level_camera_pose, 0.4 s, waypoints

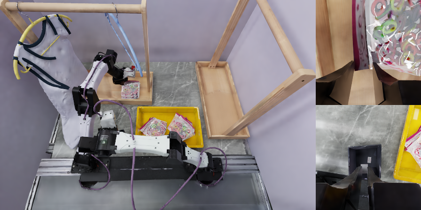R -202 761 240, -13 71 69, 98 -2 20, 10. L -217 862 638, 48 86 14, -1 16 -99, 32. Camera 936, 1 88 47, 100 -1 0
R449690310487571569598498520010 L446715409548586514499516401032

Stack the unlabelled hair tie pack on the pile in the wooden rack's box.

R449690310487571569598498520026 L446715410548586514499516401050
